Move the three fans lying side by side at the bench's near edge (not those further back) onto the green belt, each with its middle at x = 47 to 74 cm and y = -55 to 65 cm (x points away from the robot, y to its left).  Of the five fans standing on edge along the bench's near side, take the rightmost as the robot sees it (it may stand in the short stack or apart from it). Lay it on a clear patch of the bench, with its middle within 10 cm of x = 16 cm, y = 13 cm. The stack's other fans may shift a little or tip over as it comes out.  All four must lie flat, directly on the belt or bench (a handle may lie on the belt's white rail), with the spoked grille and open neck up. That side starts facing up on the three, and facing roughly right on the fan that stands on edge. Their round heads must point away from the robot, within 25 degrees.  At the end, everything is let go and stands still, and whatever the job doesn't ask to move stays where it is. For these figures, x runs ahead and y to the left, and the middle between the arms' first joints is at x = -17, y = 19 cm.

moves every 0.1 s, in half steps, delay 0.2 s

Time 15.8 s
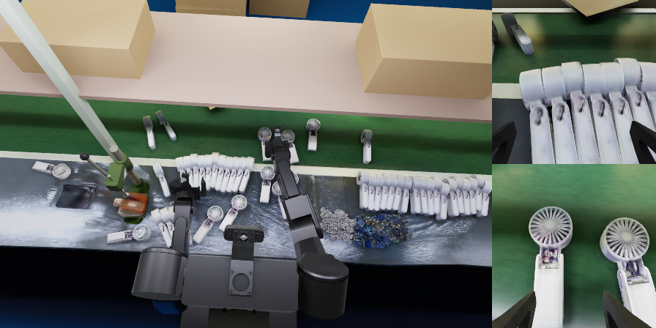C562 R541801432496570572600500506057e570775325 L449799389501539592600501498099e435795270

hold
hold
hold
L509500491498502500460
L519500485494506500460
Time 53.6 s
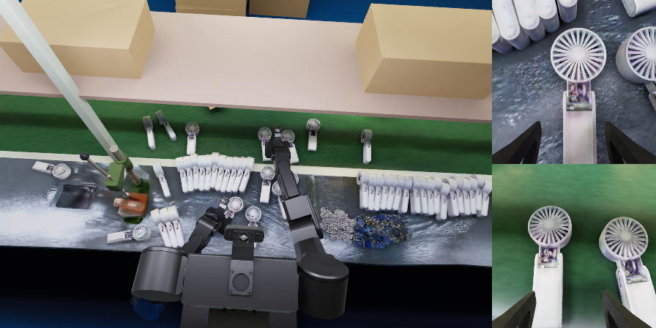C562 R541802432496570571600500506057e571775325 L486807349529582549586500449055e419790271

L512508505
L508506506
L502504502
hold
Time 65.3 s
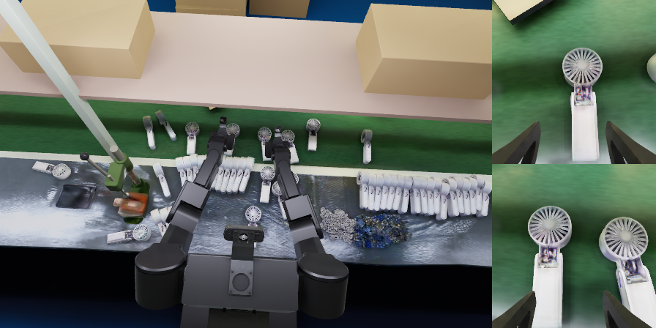C562 R541802432496570571600500506057e571775325 L484797440512570570599500483057e442771338

L490498499
L490498499
L492500500
L496500500
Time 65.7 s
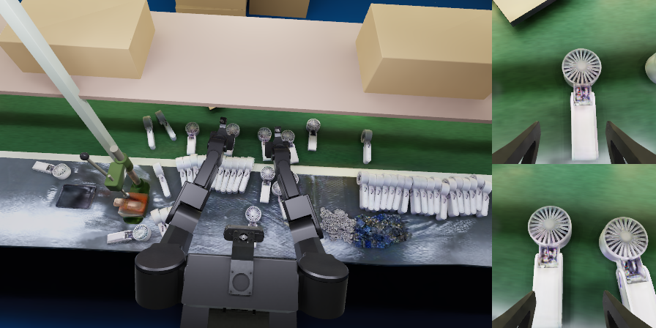C562 R541802432496570571600500506057e571775325 L484797439512570571599500483057e442771337

hold
hold
hold
hold
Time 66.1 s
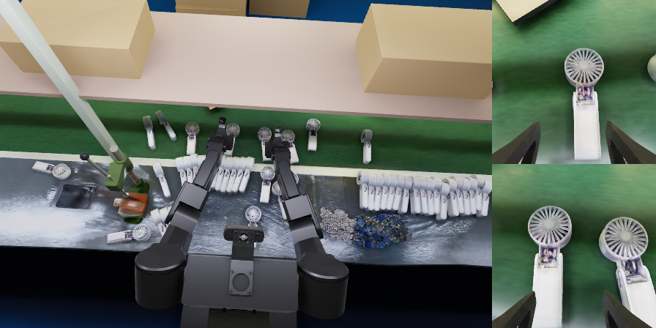C562 R541802432496570571600500506057e571775325 L484797439512570571599500483057e441772337

hold
hold
hold
hold
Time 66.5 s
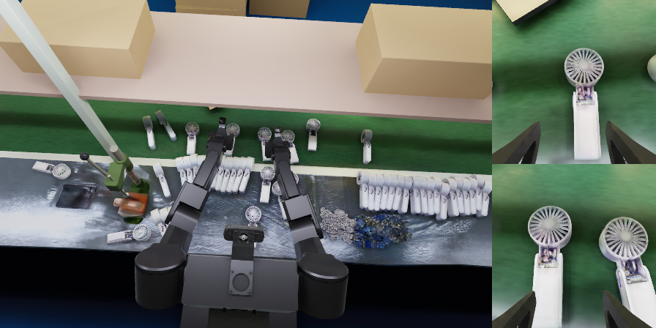C562 R541802432496570571600500506057e571775325 L484797439512570571599500483057e441772337

hold
hold
hold
hold
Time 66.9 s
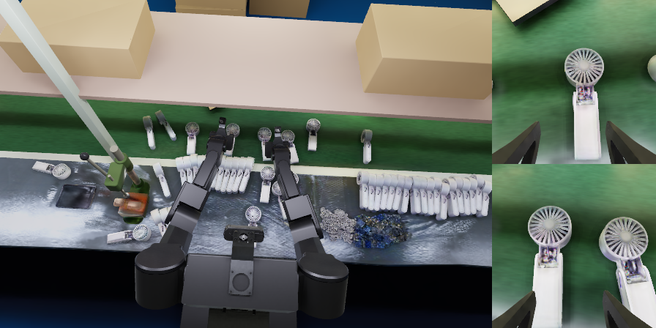C562 R541802432496570571600500506057e571775325 L484797439512570571599500483057e441772337

done
